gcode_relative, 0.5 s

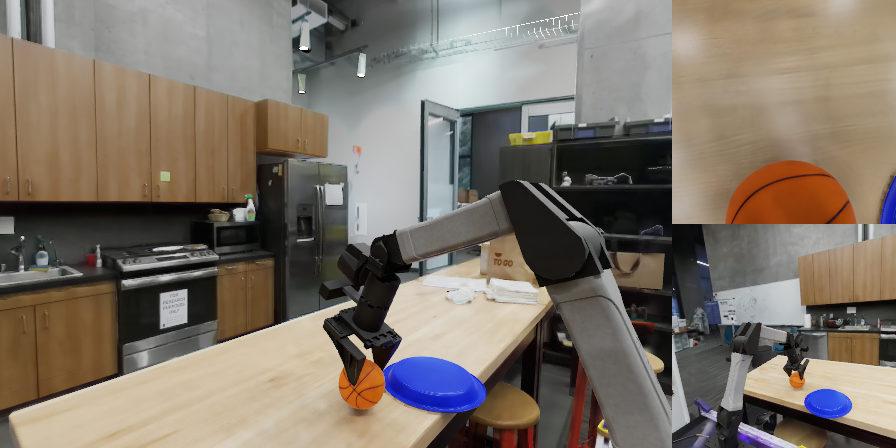R 431 -73 77, 39 -6 -92, -15 -99 0, 69. Camera 84 473 406, 61 -79 -7, -79 -62 2

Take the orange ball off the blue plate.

G91 G1 X-1.1 Y0.0 Z-0.5 A0.3 B0.2 C0.2 S52.0
